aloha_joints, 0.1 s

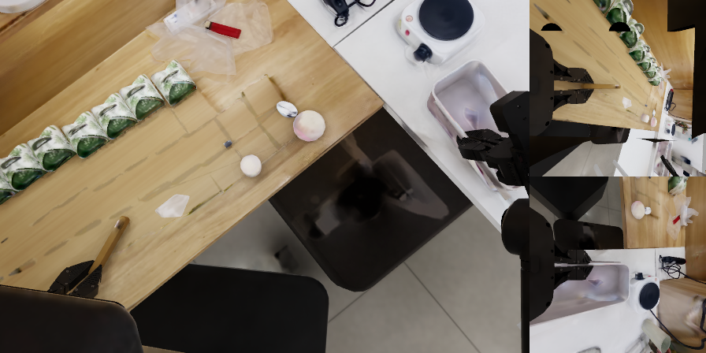R joints 12 -54 -18 -105 -7 48 60, 446 -479 46, 42 27 -87, 63 -77 7, 3. L joints 94 20 11 -148 6 4 -4, 118 206 27, 66 -25 -71, -36 -93 0, 14. Camera 173 -184 855, 20 9 -98, 12 -99 -7
[1.641, 0.351, 0.194, -2.591, 0.107, 0.077, -0.075, 0.13, 0.209, -0.951, -0.311, -1.831, -0.127, 0.832, 1.049, 0.03]

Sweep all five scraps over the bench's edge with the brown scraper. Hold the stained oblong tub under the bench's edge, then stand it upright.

[1.725, 0.335, 0.233, -2.667, 0.118, 0.073, -0.081, 0.00, 0.218, -0.978, -0.359, -1.881, -0.138, 0.885, 1.081, 0.00]
